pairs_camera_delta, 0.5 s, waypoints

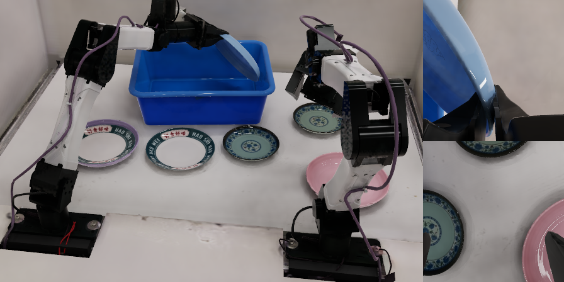R 256 -95 1310, 21 11 97, 86 45 -24, 93. L 32 -298 1507, 83 -17 54, 16 -85 -51, 7. Camera 891, 0 -80 -60

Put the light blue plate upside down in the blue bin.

R: position x=-41 y=+40 z=+21 rotation rx=-3.5 ry=-14.9 rz=+15.6 grip=-42 | L: position x=+1 y=+35 z=+27 rotation rx=-0.1 ry=+0.0 rz=+0.3 grip=-7
